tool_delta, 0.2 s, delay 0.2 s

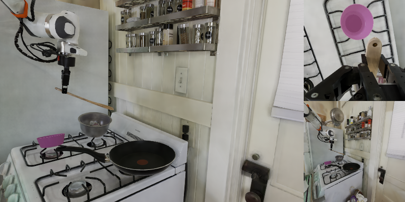R -404 147 950, -10 99 -3, -42 -2 91, 23. Camera 456, 1 19 98, 100 -4 0

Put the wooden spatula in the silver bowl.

R520563506499507514477
